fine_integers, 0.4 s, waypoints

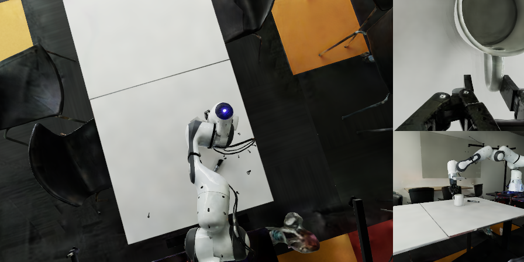R 729 -201 93, -5 11 -99, 97 25 -2, 36. Camera 613 -89 1557, 8 -2 -100, -31 -95 0
72943,-20053,9260,-18640,-23954,-894,3612

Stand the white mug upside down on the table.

74378,-20536,6758,-18820,-24280,-798,3601
